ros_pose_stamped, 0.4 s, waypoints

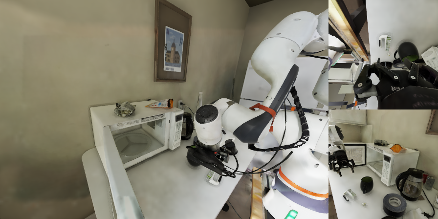R 288 4 158, -2 -58 -81, 100 -3 0, 85. Camera 190 552 546, 58 -76 -29, -79 -62 5
pose: {position: {x: 0.2883, y: 0.0044, z: 0.1583}, orientation: {x: 0.682, y: 0.665, z: -0.219, w: 0.212}}
gripper: {position: 0.0849}

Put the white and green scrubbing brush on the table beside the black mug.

pose: {position: {x: 0.2810, y: 0.0065, z: 0.1706}, orientation: {x: 0.683, y: 0.677, z: -0.196, w: 0.192}}
gripper: {position: 0.0878}
